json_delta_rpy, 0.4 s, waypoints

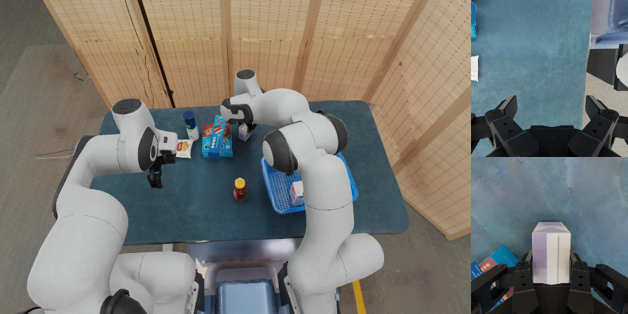R 667 -63 75, 0 0 -100, -63 -78 0, 37. L 323 247 300, -5 0 -100, -100 0 5, 85. Camera -121 2 1122, 51 -1 -86, -6 -100 -2

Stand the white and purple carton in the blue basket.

{"right": {"position": {"x": -21.7, "y": -19.7, "z": 67.6}, "rotation": {"roll": 0.0, "pitch": -0.1, "yaw": -1.3}, "grip": 0.00}}
